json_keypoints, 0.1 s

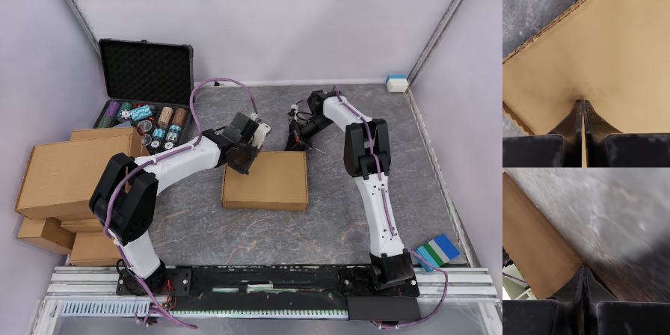R 415 -76 13, -23 75 -62, -3 -64 -77, 0. L 328 55 78, 40 -28 -87, -58 -81 0, 0. Camera -110 12 852, 49 3 -87, 1 -100 -3
{"right": {"points": [441.9, -166.3, 87.7, 414.9, -69.6, 21.2, 414.4, -82.4, 5.8]}, "left": {"points": [279.2, 88.6, 182.1, 321.9, 46.4, 77.8, 333.5, 62.7, 77.8]}}

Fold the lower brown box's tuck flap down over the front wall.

{"right": {"points": [436.0, -161.1, 101.7, 406.3, -63.8, 37.3, 405.8, -76.3, 21.7]}, "left": {"points": [277.5, 88.9, 175.3, 318.9, 48.3, 69.8, 330.4, 64.6, 70.0]}}
